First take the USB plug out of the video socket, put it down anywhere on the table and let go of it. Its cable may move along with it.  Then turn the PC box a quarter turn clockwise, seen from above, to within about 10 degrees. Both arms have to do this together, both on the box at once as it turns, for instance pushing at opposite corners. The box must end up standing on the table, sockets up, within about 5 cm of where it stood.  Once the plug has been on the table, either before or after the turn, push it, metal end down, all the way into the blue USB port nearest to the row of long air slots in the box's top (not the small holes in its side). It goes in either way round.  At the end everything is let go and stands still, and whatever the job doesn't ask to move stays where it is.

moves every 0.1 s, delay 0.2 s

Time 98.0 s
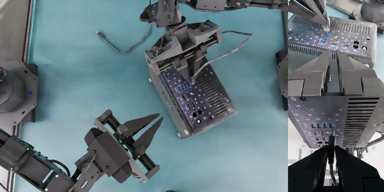C579 R518639287531578446587498549007 L500630267574524563566497425005

R499503501
R499502500
R499502500
hold
hold
hold
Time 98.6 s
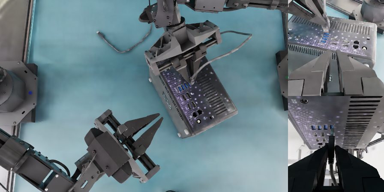C579 R518640287532578446587498549007 L500630267574524563566497425005

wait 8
R499500500
R499502500
R499503500
R499504500
R500505500
R501508500
R501509500
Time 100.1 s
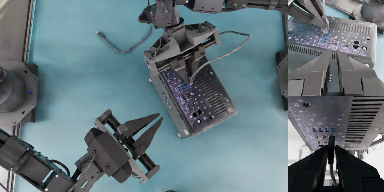C579 R517641287531578446587498548007 L500630267574524563566497425005

R501511500
R500500500
R500500500500500500495
hold
hold
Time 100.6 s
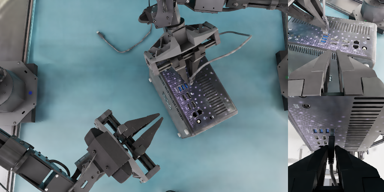C579 R517641287531578445587500549007 L500630267574524563566497425005

R499495503501500499495
R497489507502500498495
R495485512
R494483515
R496490510
R499497505
R501500500
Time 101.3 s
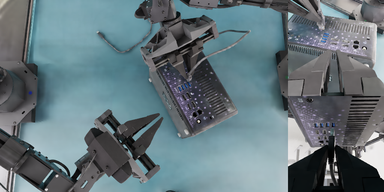C579 R516637290533578447587497550007 L500630267574524563566497425005

R502502497
R504502497
R504500496
R504497497
R504493497
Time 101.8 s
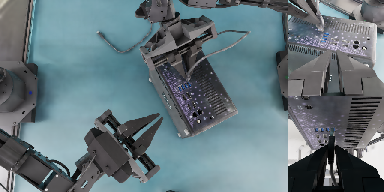C579 R516640289533578446587496548007 L500630267574524563566497425005

R503492499
R503491499
R503491499
R503491499
R502494499
R502497499
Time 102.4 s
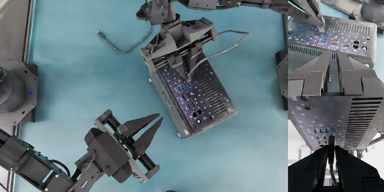C579 R516640289533578446587496548007 L500630267574524563566497425005

hold
hold
hold
hold
R500500499
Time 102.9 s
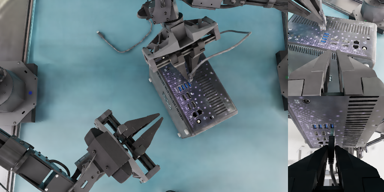C579 R517639289532578447587497549007 L500630267574524563566497425005

R501501498499500501495
R502501497499500502495
R502502496498500503495
R501503497
R501504497
R500503498
R500502499
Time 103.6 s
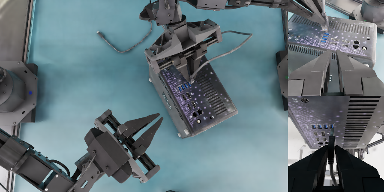C579 R518640288530579446588500548007 L500630267574524563566497425005

hold
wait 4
R500500498
R500502499
R499503499
R499505500
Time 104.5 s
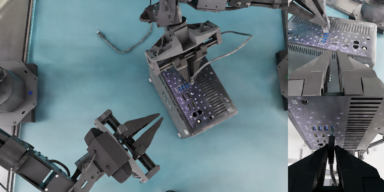C579 R518640287530578445588500548007 L500630267574524563566497425005

R500506500
R500508500
R500509501
R500512501
R500515501
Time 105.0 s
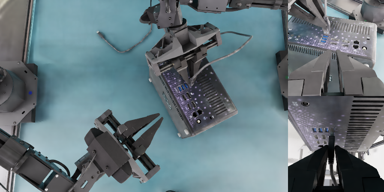C579 R518641287529579445587502549007 L500630267574524563566497425005

R499516501
R500500500500500500495
hold
R500502500
R500502500
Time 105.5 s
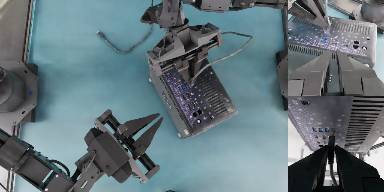C579 R518641287527579445587504549007 L500630267574524563566497425005

R498496504500501498495
R496489508501501496495
R493486514
R490488519
R492496514
R496503507
R498507502
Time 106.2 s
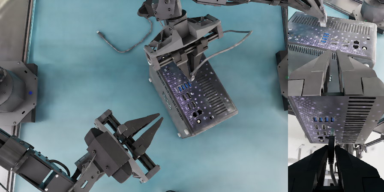C579 R517636289530579446587501550007 L500630267574524563566497425005

R500508499
R501508497
R501506497
R501502498
hold
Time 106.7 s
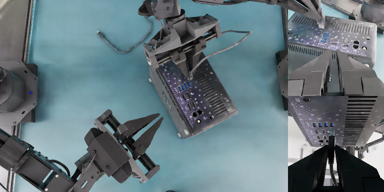C579 R517638289530578445588500548007 L500630267574524563566497425005

hold
hold
hold
hold
hold
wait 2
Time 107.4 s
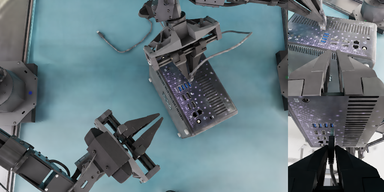C579 R517638289530578445588500548007 L500630267574524563566497425005

hold
R500500499
R500501498
R501502496
R501503495
R501504495
R501505496
R501504497
R500502498
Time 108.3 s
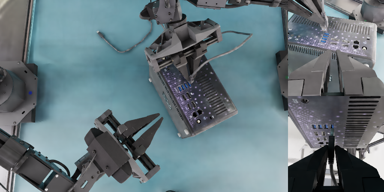C579 R517640288529578445588500547007 L500630267574524563566497425005

R501502498
hold
hold
hold
hold
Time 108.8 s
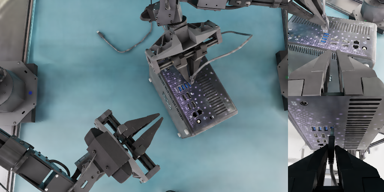C579 R518640288529578445588500547007 L500630267574524563566497425005

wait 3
R499500500
hold
R499501500
R499503500
R499505500
R499507500
R500508500
R500509500
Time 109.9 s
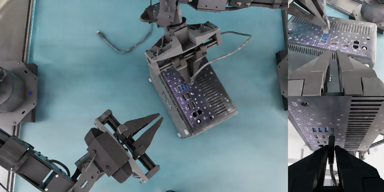C579 R518641287529578445588501548007 L500630267574524563566497425005

R500512501
R499512501
R499512501
R499514501
R500511501
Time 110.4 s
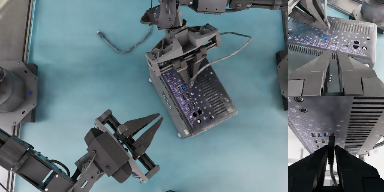C579 R518643287529579445588501548007 L500630267574524563566497425005

R499511501
R500500500500500500495
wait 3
R500502500500500499525
R500502500500500500525
R500502500500500500518
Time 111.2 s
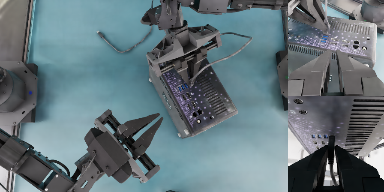C579 R518643287528579445588502548009 L500630267574524563566497425005

hold
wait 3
R499499502
R497498505
R494493511502500501500
R490490517503500502500
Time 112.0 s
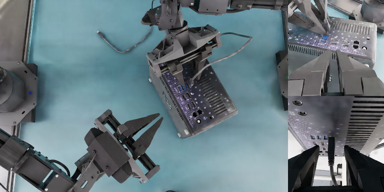C579 R518644287528579445588502548030 L500630267574524563566497425005

R486483523505501502500
R483478528506502503500
R484475527507502503500
R485475523506502502500
R488480517505502502500
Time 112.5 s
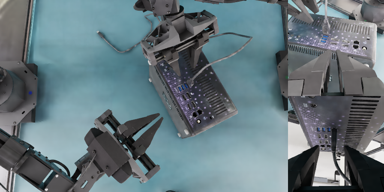C579 R514635294525584451587503550030 L500630267574524563566497425005

R491486513504502501500
R494493510502502501500
R495498508
R496501507
R496502506
